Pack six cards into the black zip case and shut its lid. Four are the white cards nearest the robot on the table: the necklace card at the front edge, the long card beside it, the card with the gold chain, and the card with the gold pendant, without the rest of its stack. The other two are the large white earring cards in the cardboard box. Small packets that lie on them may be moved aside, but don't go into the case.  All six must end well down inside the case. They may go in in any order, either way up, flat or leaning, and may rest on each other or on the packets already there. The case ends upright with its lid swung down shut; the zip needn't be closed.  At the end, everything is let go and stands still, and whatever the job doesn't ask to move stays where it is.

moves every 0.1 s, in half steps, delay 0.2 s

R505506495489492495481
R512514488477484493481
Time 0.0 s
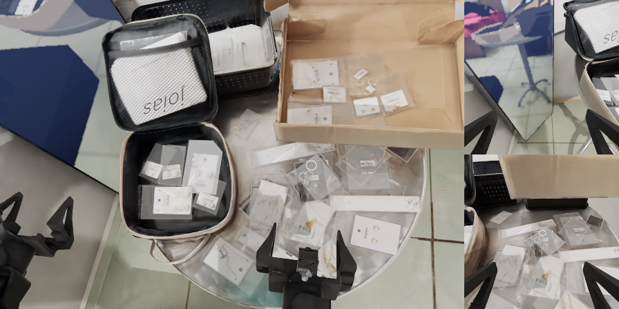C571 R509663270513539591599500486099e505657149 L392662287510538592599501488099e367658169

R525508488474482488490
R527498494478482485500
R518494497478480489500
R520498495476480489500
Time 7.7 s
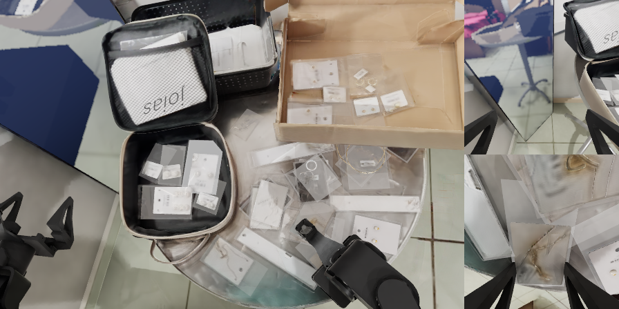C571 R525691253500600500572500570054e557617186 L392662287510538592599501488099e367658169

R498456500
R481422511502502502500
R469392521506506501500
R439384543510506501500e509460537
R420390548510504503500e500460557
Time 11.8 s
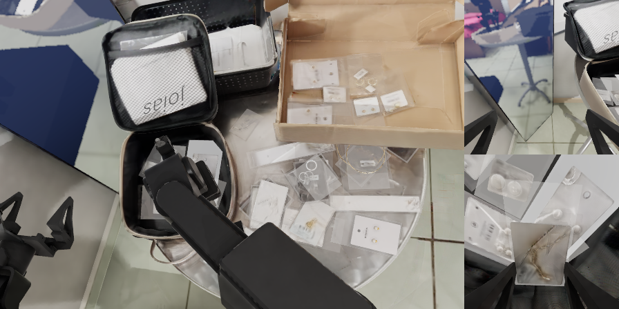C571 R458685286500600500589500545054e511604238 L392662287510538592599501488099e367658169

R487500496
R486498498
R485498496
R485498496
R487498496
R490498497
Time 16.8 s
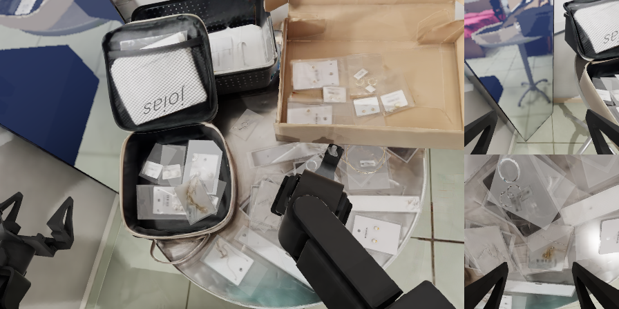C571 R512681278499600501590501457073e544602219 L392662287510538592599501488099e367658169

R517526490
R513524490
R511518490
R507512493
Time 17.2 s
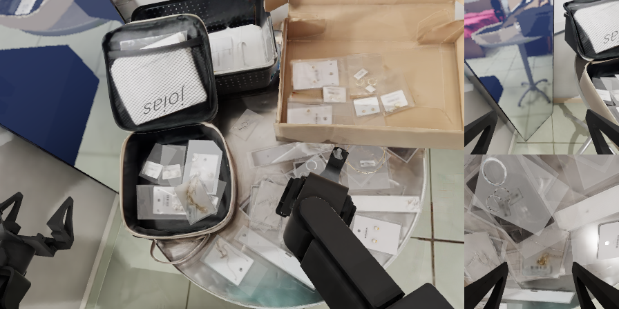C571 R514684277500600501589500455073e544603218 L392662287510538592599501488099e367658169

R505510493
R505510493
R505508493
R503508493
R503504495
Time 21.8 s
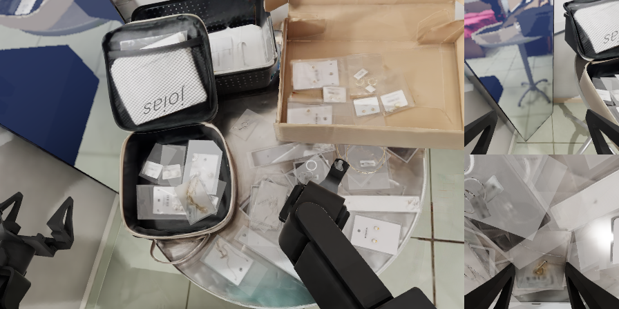C571 R513690275500600500585500448056e543608217 L392662287510538592599501488099e367658169

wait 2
R501496492
R498492484
R493490479
R489488479
R484466486
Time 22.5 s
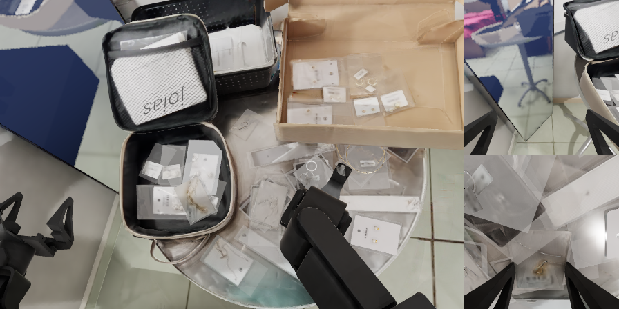C571 R514690272501600499585499447056e544608215 L392662287510538592599501488099e367658169

R483444494
R472408516504484501500
R465378537508472501500
R452384559514470498500
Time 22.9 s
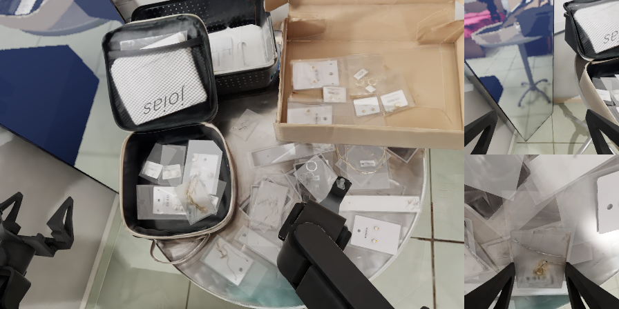C571 R511685264499600494586498449056e547605214 L392662287510538592599501488099e367658169

R442414559512474498500
R432444544506474499500
R438460535506480501500e469486537
R438462545510482501500e463488538
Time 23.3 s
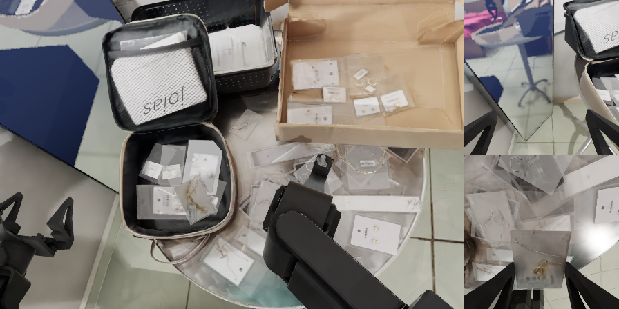C571 R503671270500600495593498463056e546597220 L392662287510538592599501488099e367658169

R430474546508482501500
R409474553506478501500
R434472550508486499500
R448472550508488497500
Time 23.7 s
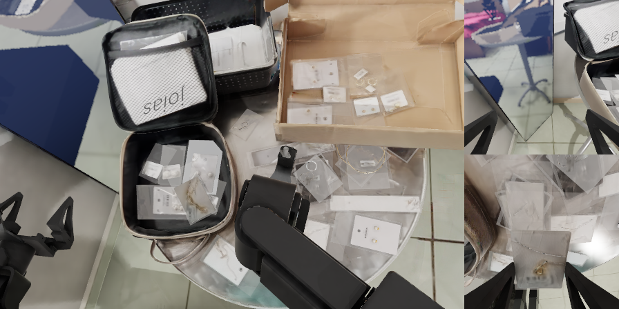C571 R491670274499600496597500475056e540597226 L392662287510538592599501488099e367658169

R443476551508484497500
R421476556508480499500
R434472546508486499500
R444474546508488497500
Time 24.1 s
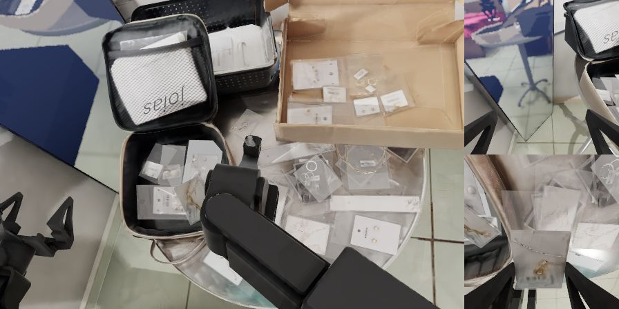C571 R480670278499600496599500485056e531596232 L392662287510538592599501488099e367658169

R441476551508486497500
R423476557508482499500
R438474547508486499500
R458496542508490497500
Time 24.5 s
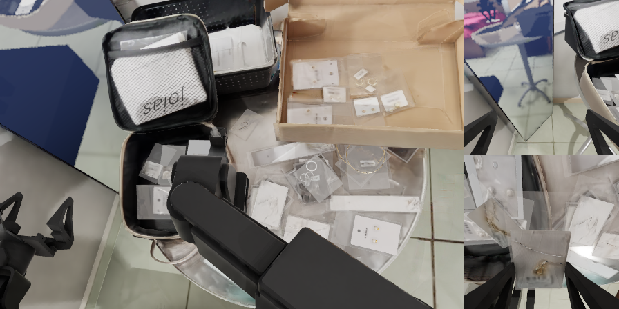C571 R468670283499600496600501495056e522596237 L392662287510538592599501488099e367658169

R463518542508490497500
R455530539506492497500
R463518521504494499500
R483526510
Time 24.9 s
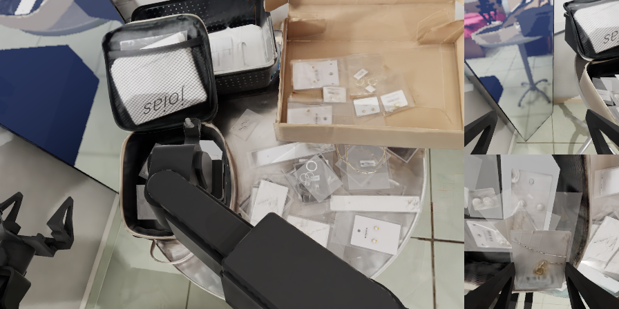C571 R461673288499600499600501502056e514597240 L392662287510538592599501488099e367658169

R496526513
R500528512
R489520510
R484512512
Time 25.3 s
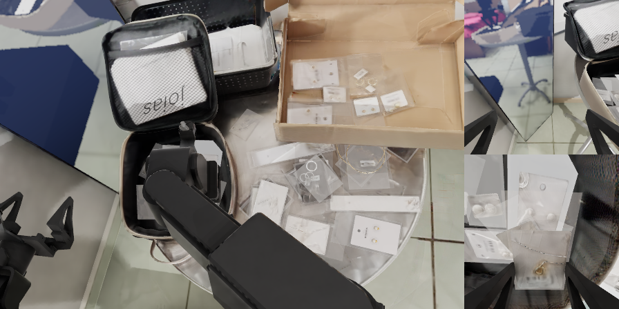C571 R461680288499600498600501502056e509601240 L392662287510538592599501488099e367658169

R484504512
R488504512
R488504512
R488506512
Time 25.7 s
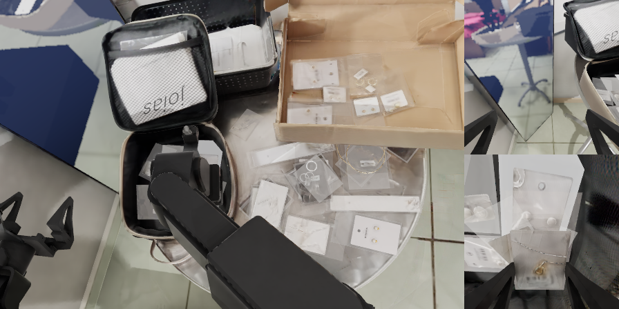C571 R461684288499600498600501502056e508603240 L392662287510538592599501488099e367658169

R485506510
R485502510
R485496510
R486490512
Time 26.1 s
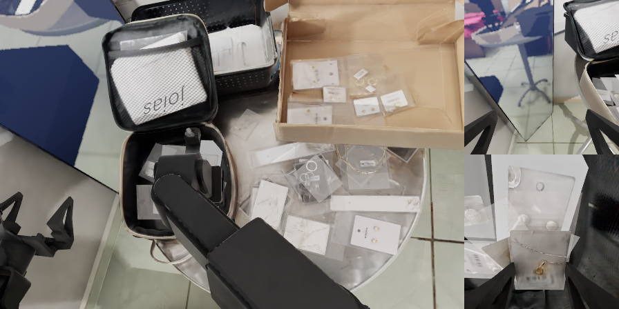C571 R461686288499600498600501502056e507604239 L392662287510538592599501488099e367658169

R486490512
R486490512
R487490510
R495490511
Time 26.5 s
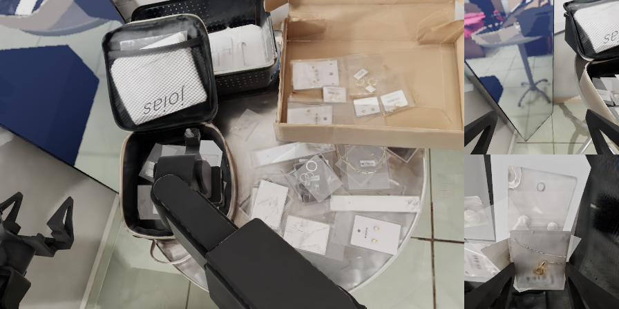C571 R460687289500600499600500503056e507605239 L392662287510538592599501488099e367658169

R499492508
R501494508
R499494506
R501494506
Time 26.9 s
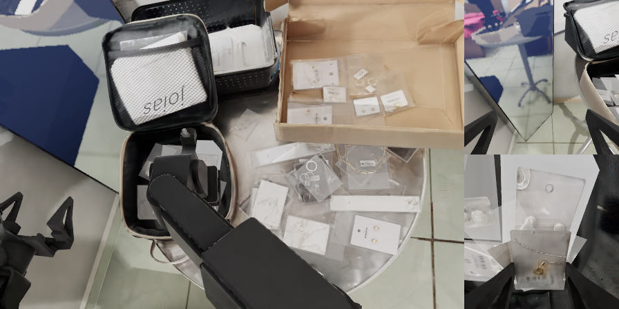C571 R459686289500600499600500503056e506604240 L392662287510538592599501488099e367658169

R499494506
R499494504
R500496502
hold
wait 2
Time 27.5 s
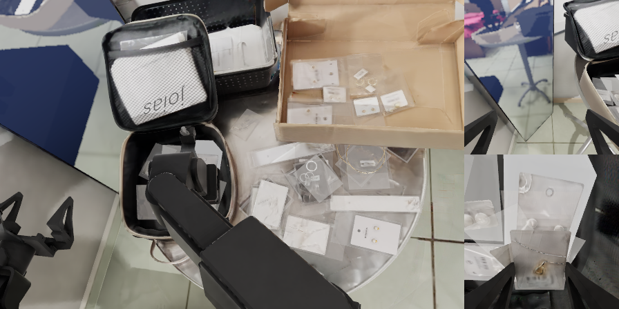C571 R459686289500600500600500503056e505604240 L392662287510538592599501488099e367658169

R500500500500500500514
R500500500500500500514
R500500500500500500510
hold
hold
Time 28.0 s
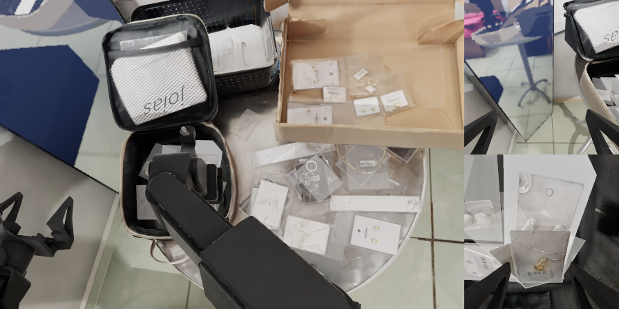C571 R459686289500600500600500503068e505604240 L392662287510538592599501488099e367658169

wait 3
R500474500
R500450500
R504416497
R521402493
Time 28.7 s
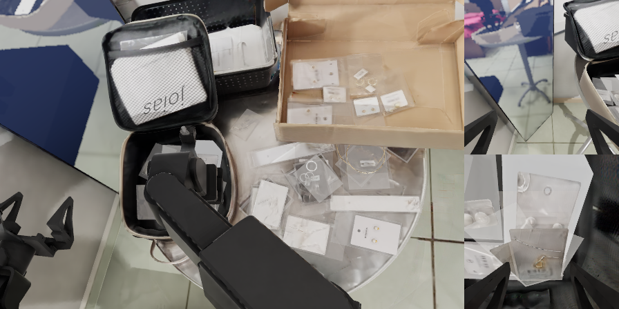C571 R458682289500600499600500503068e507601240 L392662287510538592599501488099e367658169

R536424481500486500500
R538452470500472502500
R552484452498466500500
R565496444498464498500
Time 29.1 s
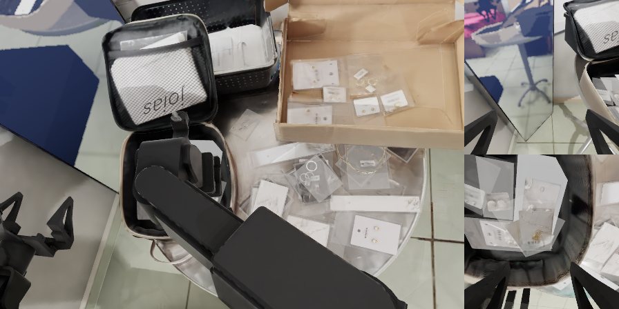C571 R462666288500600501599500512068e516593240 L392662287510538592599501488099e367658169

R569500444498464498500
R565498446500466500500
R547500461500478500500
R549506461498476500500
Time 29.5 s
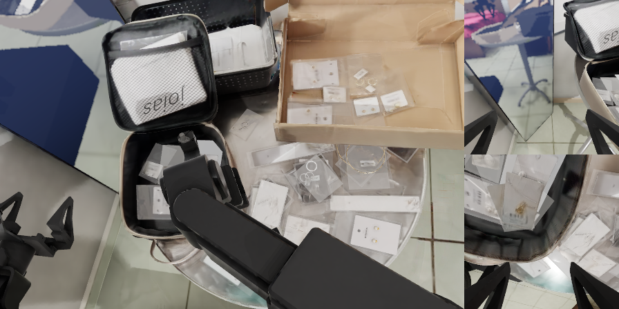C571 R474666278500600500593500537068e529589235 L392662287510538592599501488099e367658169

R550510456500468500500e550476471
R550508465500482498500e541476476
R554514466498480498500
R543522462498466502500
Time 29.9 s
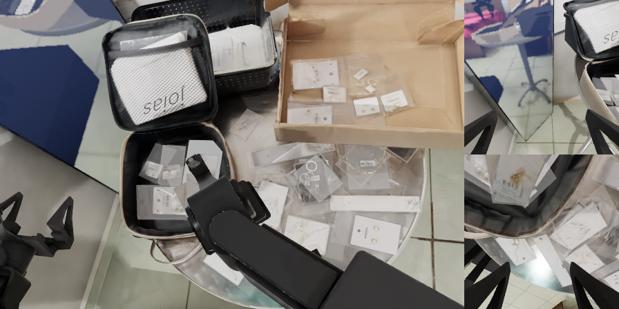C571 R483668271501600500585499552068e538586230 L392662287510538592599501488099e367658169

R556538456498466498500
R561548459497468496500
R535534473498482498500
R531536477496490499500
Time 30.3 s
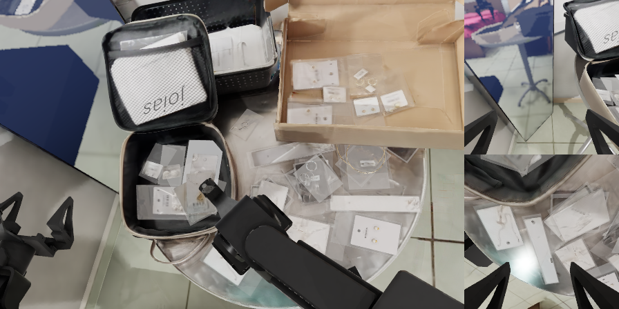C571 R489673265500600501567499574068e544584226 L392662287510538592599501488099e367658169

R531540479498486498500
R539546476495486497500
R537546473493490497500
R527536478496498499500e512522484
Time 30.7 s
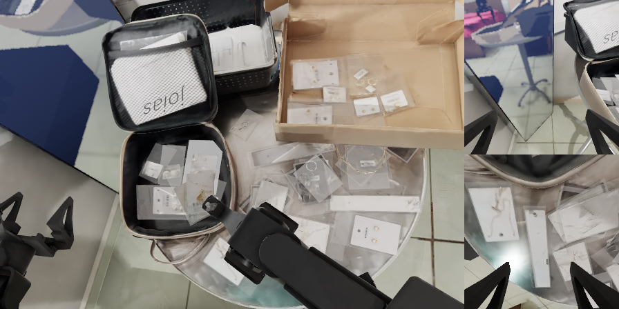C571 R492677263499600502557499582068e545585225 L392662287510538592599501488099e367658169

R521532479e510526484
R516532482494504501500
R516530488
R515530490
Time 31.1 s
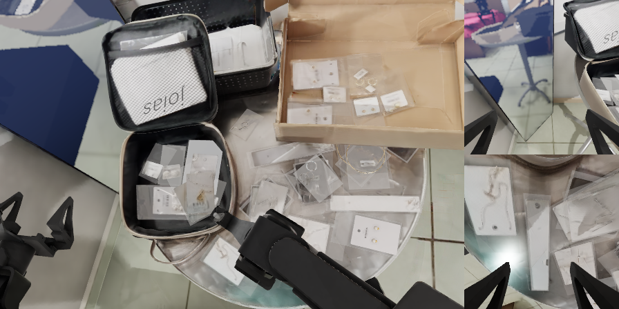C571 R494681261500600501554499584068e546586224 L392662287510538592599501488099e367658169

R510532484
R508532483
R506530483
R504522485
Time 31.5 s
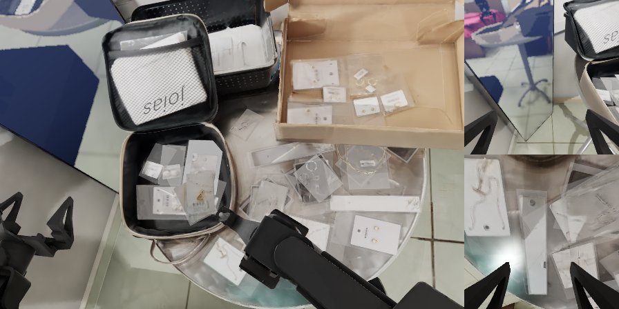C571 R496684262500600501555499583068e546588224 L392662287510538592599501488099e367658169

R502520486
R500518486
R502518486
R500518484
R500516484
R500512488
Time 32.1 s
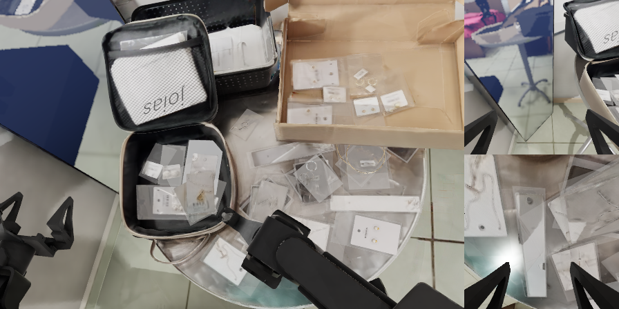C571 R497685261500600501556499583068e545588223 L392662287510538592599501488099e367658169

R499506496
hold
hold
hold
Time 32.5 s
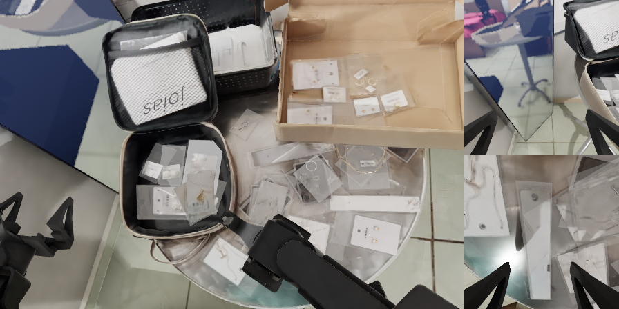C571 R497686260500600500556500583068e545589223 L392662287510538592599501488099e367658169

hold
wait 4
R490504503500496500477
R483508506500494500477
R483506506500496500487
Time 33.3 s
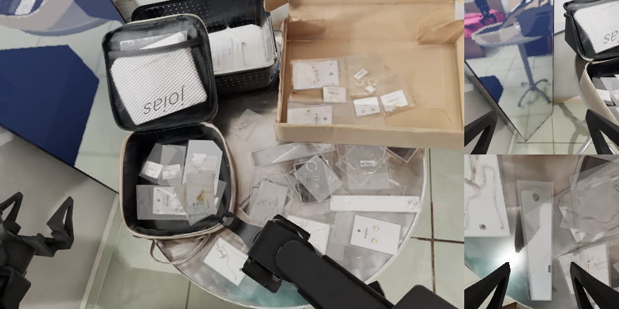C571 R496687260500600500555500583059e545590224 L392662287510538592599501488099e367658169

R488506504500496498500
R495508505
R494506503
R498504500
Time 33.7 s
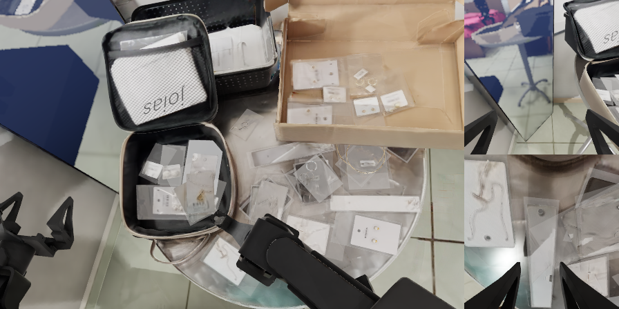C571 R493688262500600500553500585044e543591225 L392662287510538592599501488099e367658169

R502504500
R504506499
R502506498
R502508498
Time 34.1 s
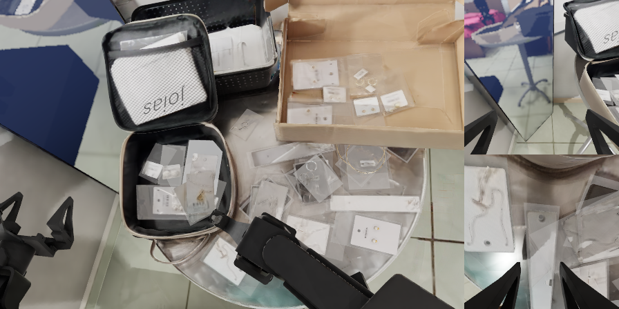C571 R492688262501600500553500585044e542591226 L392662287510538592599501488099e367658169

R502510498
R502512498
R504512497
R502506500
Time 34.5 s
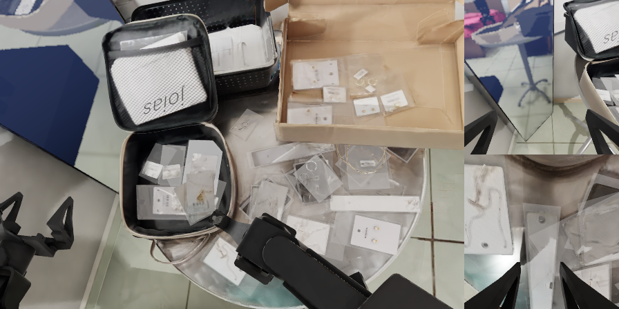C571 R492690262501600500553500585044e541592226 L392662287510538592599501488099e367658169

R502504500
R502504500
R504504499
R504504499
R504504499
R502504500
R504504499
R502504500
R502504500
R502504500
R502504500
R504504499
R502504500500498500495
R502504500500498500495
R504504499500500500491
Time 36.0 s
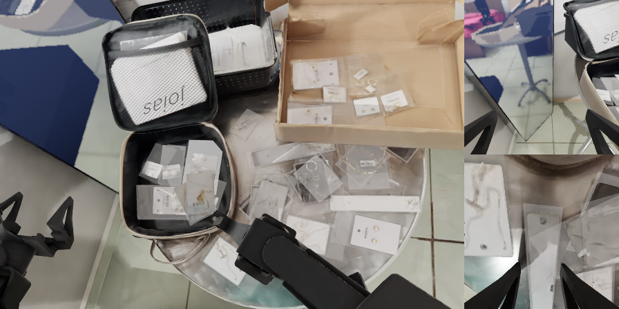C571 R492690262500600500552500585043e541592226 L392662287510538592599501488099e367658169

R506504499500500498491
R506504499500502498491
R506498497500500500491
R506498497500500500491
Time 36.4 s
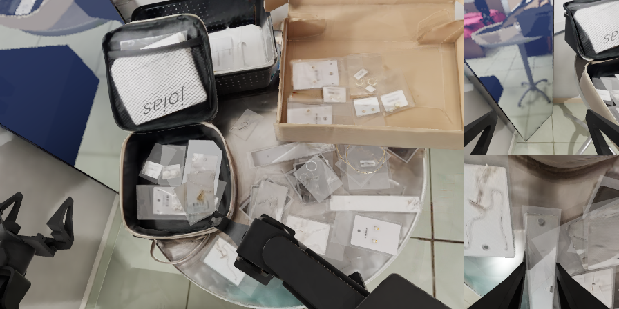C571 R492690261500600500552500586031e541592226 L392662287510538592599501488099e367658169

R506498499500502500491
R506498499500502500495
R506498499500500500495
R506498499500500500495
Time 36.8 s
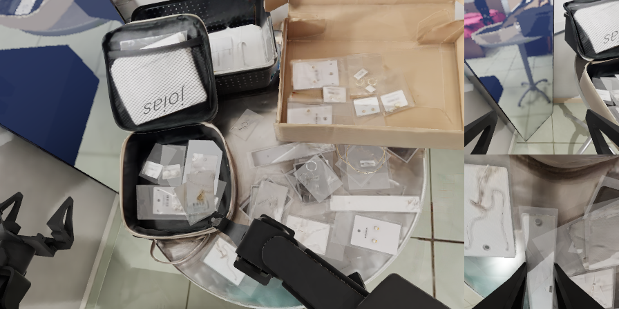C571 R492690261500600500552500586029e541592226 L392662287510538592599501488099e367658169

R506498499500502500505
R504498499
R504498499
R504498497
R504498499
R504498499
R506498499
R504498499
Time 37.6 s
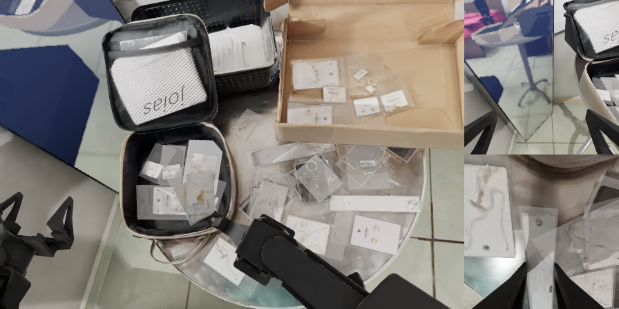C571 R492690261500600500552500585029e541592226 L392662287510538592599501488099e367658169

R504498499
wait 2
R500478500
R500456502
R493418505
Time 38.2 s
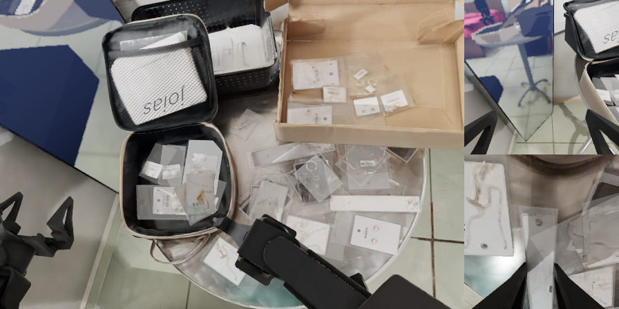C571 R493690261501600499553500585029e542591225 L392662287510538592599501488099e367658169

R486388518507498503500
R461380536511496505500
R443390542509496505500
R426432547507494505500e472490528
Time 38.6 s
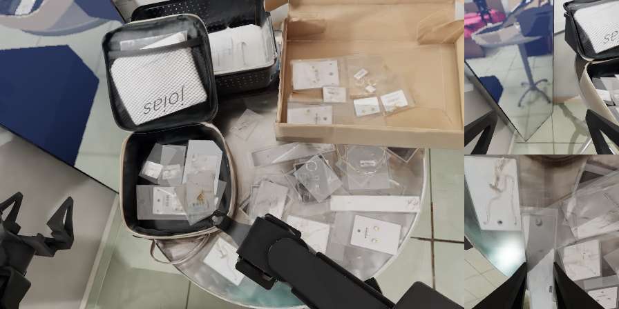C571 R494675261502600499554500584029e545585225 L392662287510538592599501488099e367658169

R413464555509492505500e451508541
R407486554507494505500
R446500530
R452502531
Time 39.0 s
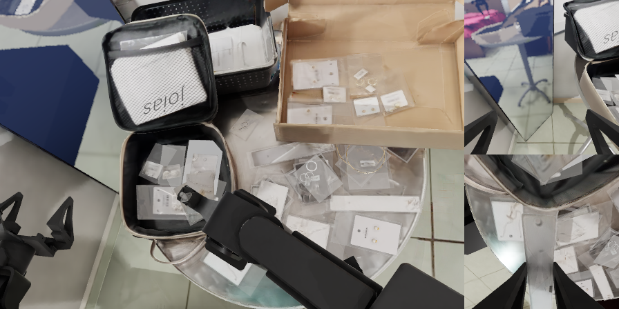C571 R481665270500600503552497585029e541582229 L392662287510538592599501488099e367658169

R441500541
R417498552502500502500
R436496533
R446498532
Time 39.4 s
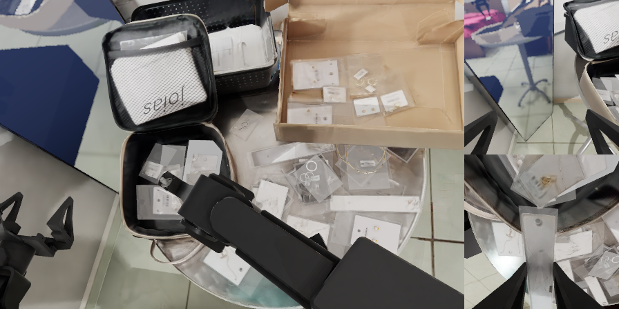C571 R472666276501600504552497585029e533583234 L392662287510538592599501488099e367658169

R445500540502500502500
R420498552
R434494532
R444496534
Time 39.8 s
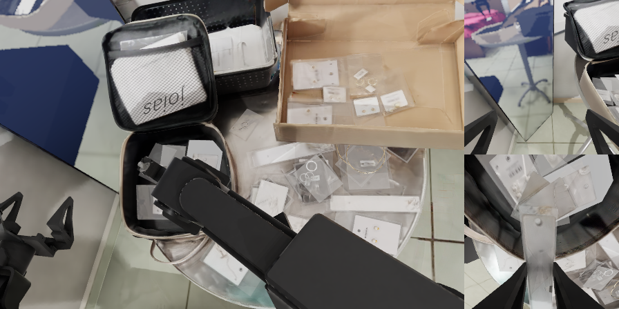C571 R464666283501600505552495585029e523584240 L392662287510538592599501488099e367658169

R443498542
R420498552504500501500
R434494532
R453518525
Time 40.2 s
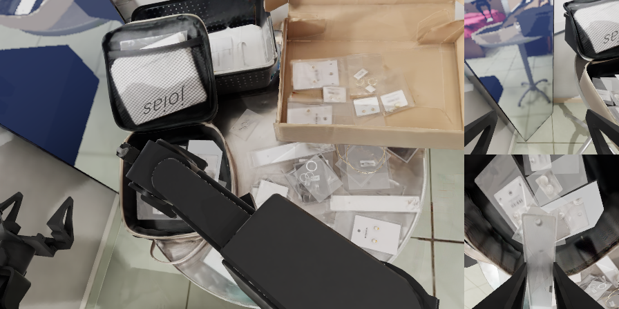C571 R454666290501600506552495585029e513585244 L392662287510538592599501488099e367658169

R463538527
R455550525
R458536506
R480532503
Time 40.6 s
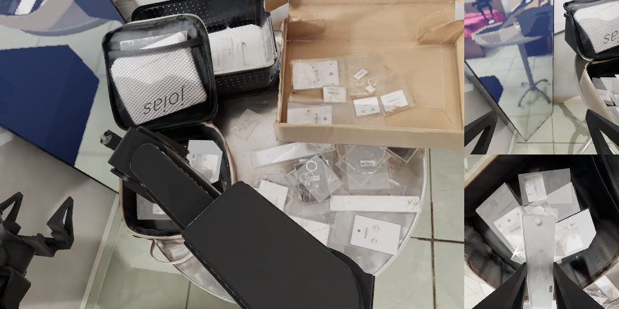C571 R447671295499600507552495585029e503587246 L392662287510538592599501488099e367658169

R492532503
R490538497
R480534491
R477526493
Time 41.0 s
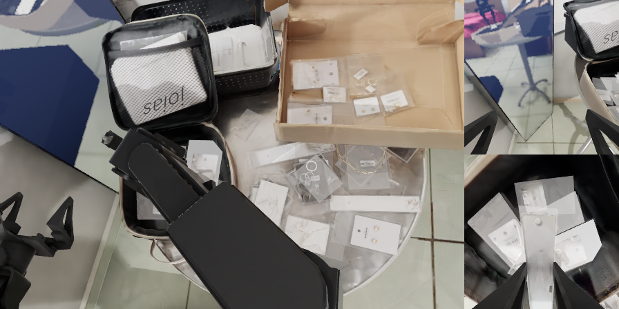C571 R448676296500600507553494585029e498590246 L392662287510538592599501488099e367658169

R479516497
R481516497
R481518495
R479520493
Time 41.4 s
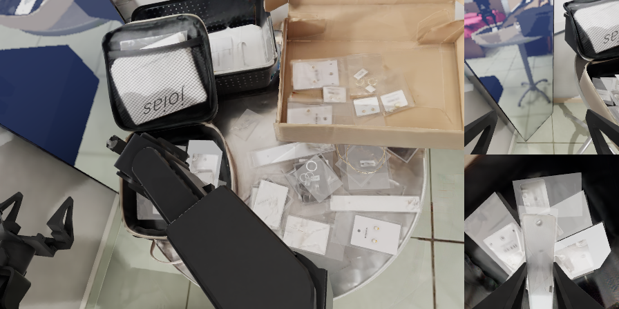C571 R448680296500600507553494585029e496593246 L392662287510538592599501488099e367658169

R481520493
R479514493e487518496
R481508493e492514497
R475504491
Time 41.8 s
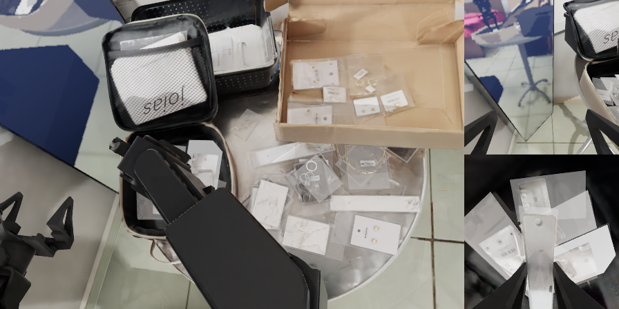C571 R448682296502600507552493585029e496594245 L392662287510538592599501488099e367658169

R477500495
R477500497
R479500497
R481500497
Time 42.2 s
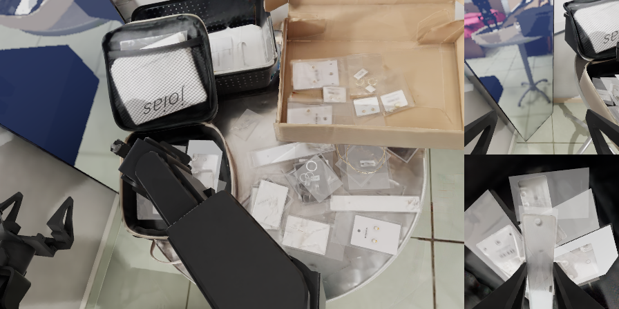C571 R448683296501600507552494585029e495595245 L392662287510538592599501488099e367658169

R489502495
R495502497
hold
hold
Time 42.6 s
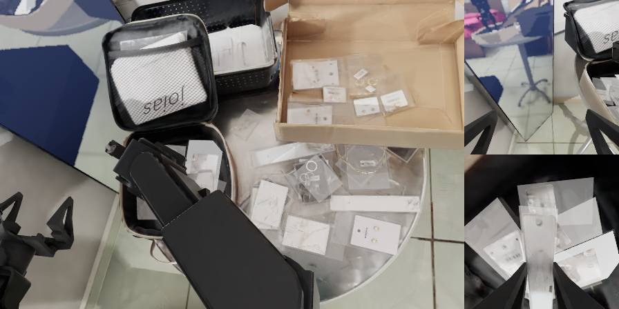C571 R445683295500600507552494585029e494595245 L392662287510538592599501488099e367658169

hold
R498500500500500500540
R498500500500500500540
R500500500500500500540
R502500500500500500522
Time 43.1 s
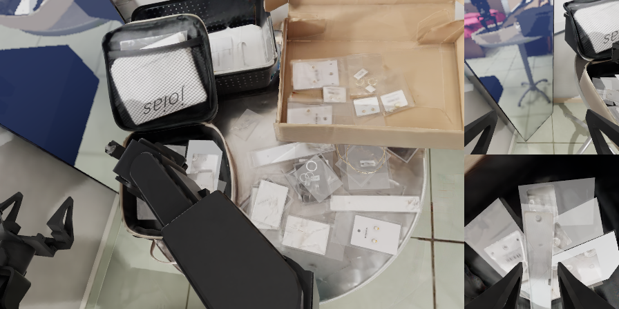C571 R445683295500600507552494585060e494595245 L392662287510538592599501488099e367658169

R502500502500502500510
R502500500
hold
hold
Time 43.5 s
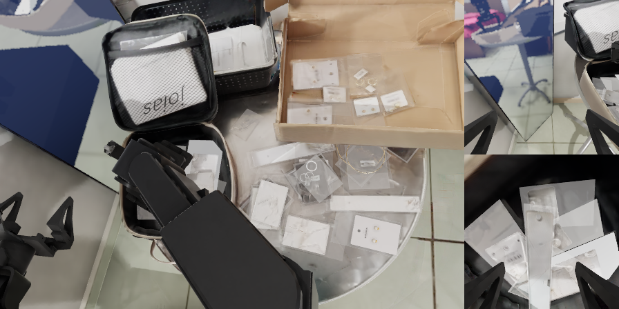C571 R445683295500600507552494585081e494596245 L392662287510538592599501488099e367658169

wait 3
R502480500
R502458500
R507420495
R520390497506498501500
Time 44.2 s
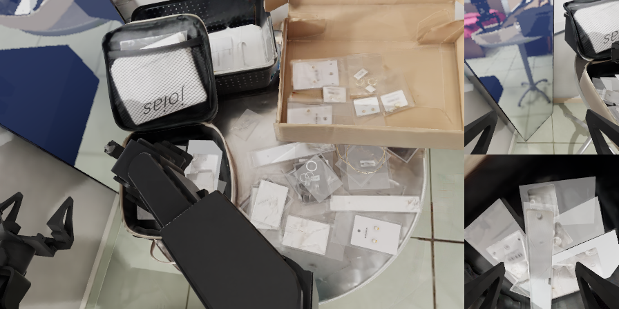C571 R444682293500600505553496585081e497594245 L392662287510538592599501488099e367658169

R532400485507498503500
R537436462
R539468446500496500500
R542482441498496500500
